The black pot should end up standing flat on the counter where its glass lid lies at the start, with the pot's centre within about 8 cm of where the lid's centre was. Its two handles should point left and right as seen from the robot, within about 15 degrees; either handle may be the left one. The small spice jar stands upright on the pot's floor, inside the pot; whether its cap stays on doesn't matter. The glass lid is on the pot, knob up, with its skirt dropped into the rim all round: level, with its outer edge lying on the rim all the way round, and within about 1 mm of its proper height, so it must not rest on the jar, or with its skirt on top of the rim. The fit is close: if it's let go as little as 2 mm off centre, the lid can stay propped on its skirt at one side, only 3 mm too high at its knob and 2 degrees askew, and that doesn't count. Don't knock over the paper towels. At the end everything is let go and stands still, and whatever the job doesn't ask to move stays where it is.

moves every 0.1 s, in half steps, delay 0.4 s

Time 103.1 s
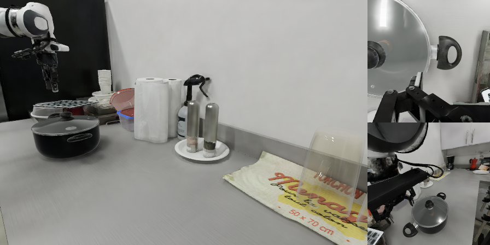C518 R355545488500600500431500572084e347442375

hold
hold
hold
hold
hold
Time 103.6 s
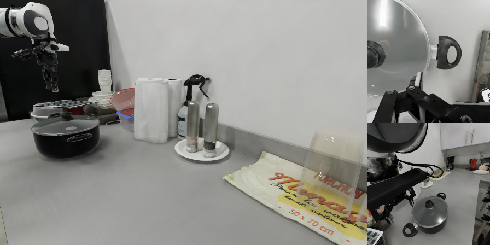C518 R355545489500600500431500572084e347442375

hold
hold
hold
hold
hold
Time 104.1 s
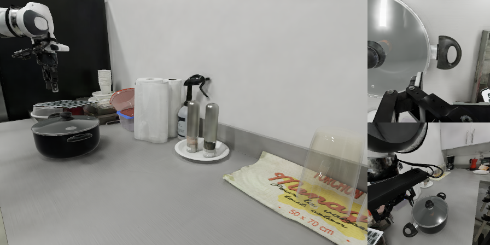C518 R355545489500600500431500572084e347442375

done
